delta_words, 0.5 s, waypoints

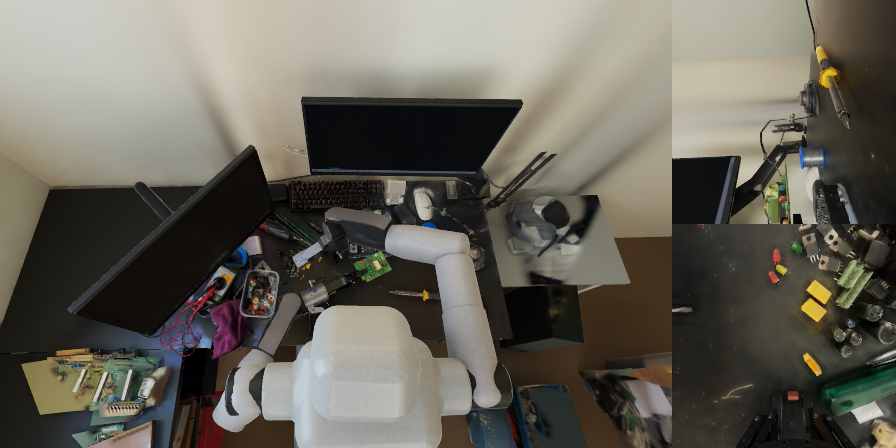R -21 1176 396, -6 100 -2, -45 -1 90, 18. L 85 1095 318, 90 1 44, -1 100 1, 4. Camera 1192, -1 91 41, 100 1 0

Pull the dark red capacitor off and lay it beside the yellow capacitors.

R right 27 up 67 away 2 tipnear 2 tipleft 3 open 1 L right 0 close 4
